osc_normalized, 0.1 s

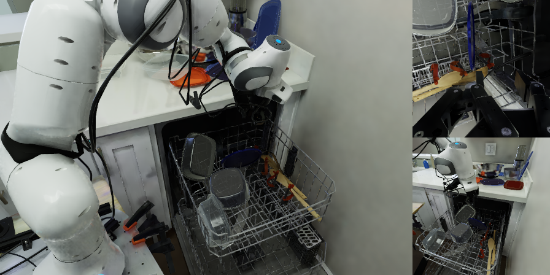R 659 134 -34, 12 29 -95, 38 87 31, 44. Camera 50 -420 547, 45 63 -64, 81 -59 -1

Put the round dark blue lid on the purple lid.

[-0.003, 0.010, -0.080, 0.000, 0.000, 0.000, 0.00]
